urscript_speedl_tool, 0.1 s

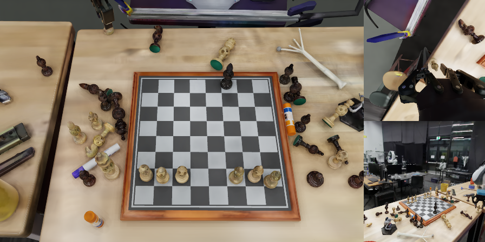R -215 646 640, 1 100 0, 50 0 -86, 42. Camera 693, -1 89 45, 100 1 0

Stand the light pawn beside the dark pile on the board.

speedl(in_tool([0.000, 0.000, 0.000, 0.00, 0.00, 0.00]), a=5)
rq_move(127)
